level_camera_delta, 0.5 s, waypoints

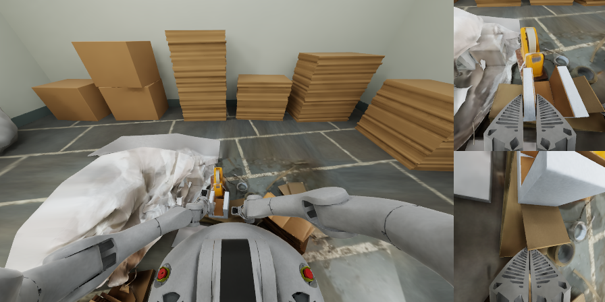R 122 901 446, 3 93 37, 9 -37 93, 0. L -109 832 491, 10 79 60, 99 -1 -15, 32. Base. Camera 976, 0 63 78, 100 0 0

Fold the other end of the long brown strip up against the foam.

R500493501500500500500 L500500500500500500495 B500500500
